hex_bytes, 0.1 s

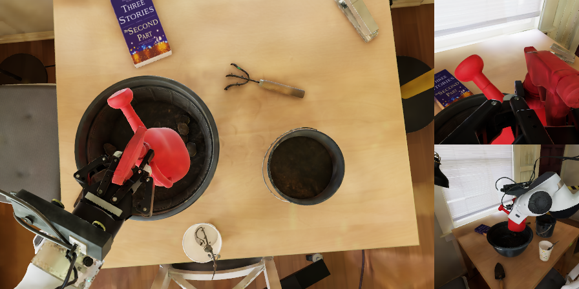R -153 600 37, 41 37 83, 91 -6 -42, 32. Camera 947, -4 100 8, 100 4 0

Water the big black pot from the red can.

8648CF8EA7B6804819FEF
